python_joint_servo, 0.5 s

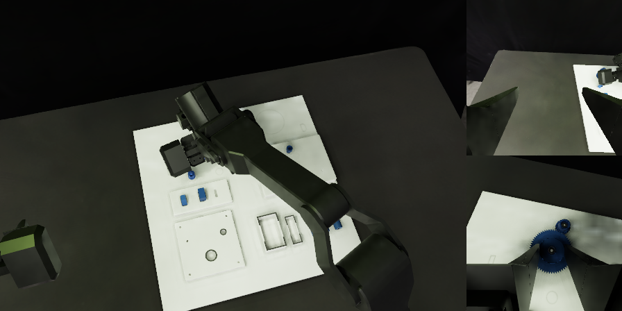R joints 22 135 106 -30 5 9, 539 -49 33, 52 11 -85, 21 -98 0, 29. L joints 0 69 73 -44 0 -1, 347 252 281, 77 0 -64, 1 -100 1, 85. Camera 150 0 760, 43 -12 -90, -26 -97 1
right.servo_j([0.385, 2.353, 1.856, -0.522, 0.092, 0.148])
right.gripper.move(0.029)
left.servo_j([0.004, 1.198, 1.269, -0.771, 0.005, -0.016])
left.gripper.move(0.085)

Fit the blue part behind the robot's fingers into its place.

right.servo_j([0.385, 2.352, 1.854, -0.519, 0.093, 0.150])
right.gripper.move(0.044)
